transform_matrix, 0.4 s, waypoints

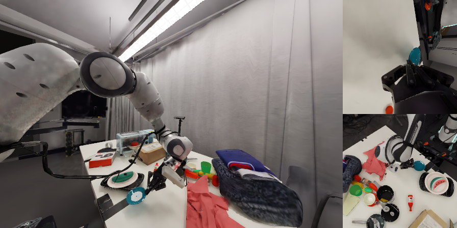R 456 17 54, -59 34 -73, -64 37 68, 5. Camera 182 -409 480, 72 69 -3, 69 -72 2
matrix: -0.501 -0.637 -0.586 0.456 -0.865 0.366 0.343 0.017 -0.004 0.679 -0.734 0.054; gripper: 0.005

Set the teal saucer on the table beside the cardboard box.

matrix: -0.879 -0.344 -0.330 0.543 -0.477 0.634 0.610 0.093 0.000 0.693 -0.721 0.080; gripper: 0.000
